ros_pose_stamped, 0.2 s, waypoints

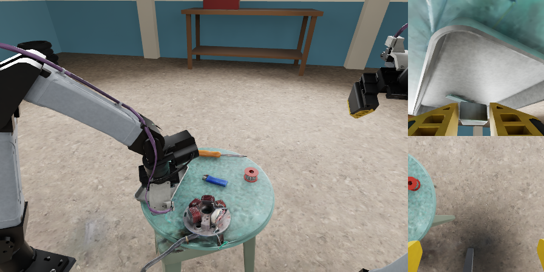R 280 -378 320, 48 0 -88, 1 -100 1, 93. L 278 110 39, 44 19 -88, -41 91 -1, 22. Camera -172 -115 513, 83 18 -53, 21 -98 0
right_pose: {position: {x: 0.2796, y: -0.3785, z: 0.3197}, orientation: {x: 0.969, y: 0.004, z: 0.245, w: 0.004}}
right_gripper: {position: 0.0930}
left_pose: {position: {x: 0.2777, y: 0.1099, z: 0.0388}, orientation: {x: -0.204, y: 0.947, z: 0.045, w: 0.243}}
left_gripper: {position: 0.0219}

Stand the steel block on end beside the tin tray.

left_pose: {position: {x: 0.2885, y: 0.0981, z: 0.0955}, orientation: {x: -0.334, y: 0.899, z: -0.009, w: 0.283}}
left_gripper: {position: 0.0103}
